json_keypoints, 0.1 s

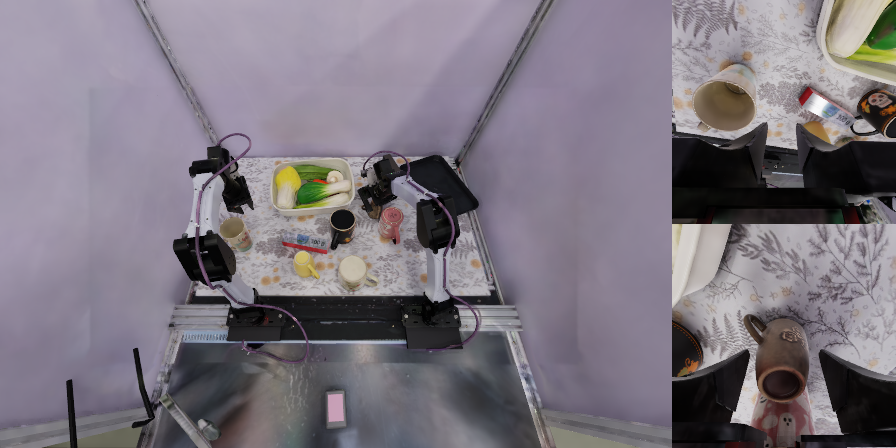R 451 -144 51, 36 22 -90, 52 -86 0, 87. L 330 341 212, 31 -2 -95, 35 -93 13, 36. Camera -181 11 972, 51 1 -86, 1 -100 -1
{"right": {"points": [407.2, -170.3, 159.2, 423.3, -97.6, 50.9, 478.6, -189.5, 50.5]}, "left": {"points": [293.3, 343.4, 326.6, 339.7, 315.0, 216.1, 320.2, 366.5, 208.6]}}

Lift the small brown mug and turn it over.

{"left": {"points": [306.1, 321.9, 339.9, 349.7, 267.1, 238.4, 325.9, 314.3, 218.5]}}
